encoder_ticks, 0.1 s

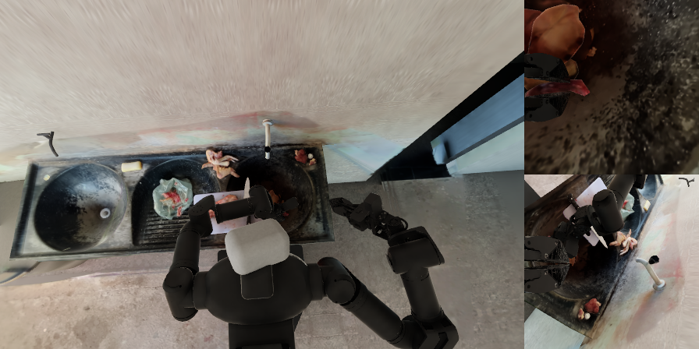R joints 62 -45 -99 -152 -85 61 38, 269 -295 303, 56 54 -62, 65 -76 -7, 0. L joints 126 174 93 -84 70 66 21, 304 -133 -116, 9 -30 -95, -95 -31 1, 13. Camera 59 -20 1285, 33 -2 -95, -7 -100 -1
2755,1536,921,315,1076,2746,2483,0,3485,4027,3109,1090,2849,2797,2292,13

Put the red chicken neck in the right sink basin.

2755,1536,921,315,1076,2746,2483,0,3489,4031,3107,1094,2848,2798,2298,40
